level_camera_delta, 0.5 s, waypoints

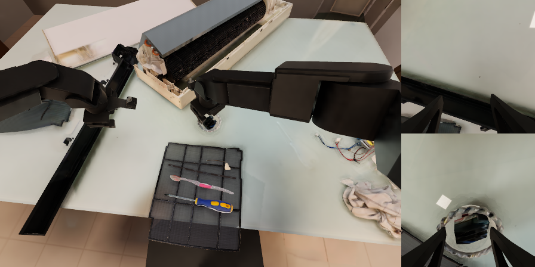R 26 533 377, -1 100 1, 79 1 61, 56. L -277 466 329, -1 98 22, 5 22 -97, 60. Base. Camera 582, 0 87 50, 100 0 0

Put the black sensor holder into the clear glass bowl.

R522469479497502497510 L500500500500500500501
